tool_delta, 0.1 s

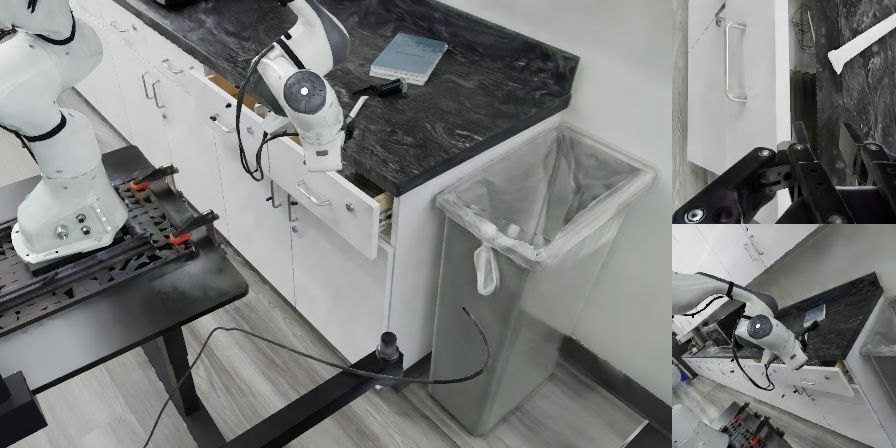R 1 723 1084, 15 76 63, 67 -55 50, 30. Camera 762, 0 65 76, 100 0 0

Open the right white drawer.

R522440550500505497501
